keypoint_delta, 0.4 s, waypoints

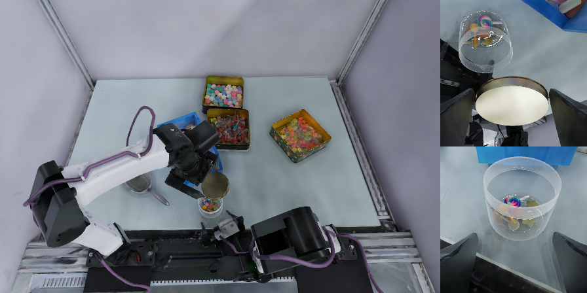R -10 829 240, -42 9 90, 90 -4 43, 83. L -36 706 318, 11 98 15, 46 -19 87, 81. Camera 859, 0 85 53, 100 -1 0

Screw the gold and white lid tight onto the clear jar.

R495496502500493505512499503 L498531494455514458497490526
